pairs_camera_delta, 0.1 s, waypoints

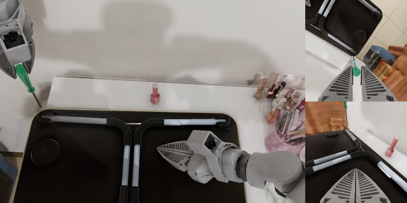R 26 130 886, -69 -3 72, 49 -75 44, 0. L -301 -72 760, -15 48 87, -85 38 -35, 23. Camera 856, 0 -50 -86

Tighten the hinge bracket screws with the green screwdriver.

R: position x=+0 y=+3 z=+1 rotation rx=-0.4 ry=+0.3 rz=+0.0 | L: position x=+0 y=-1 z=+1 rotation rx=+0.5 ry=-7.1 rz=-11.4 grip=-23
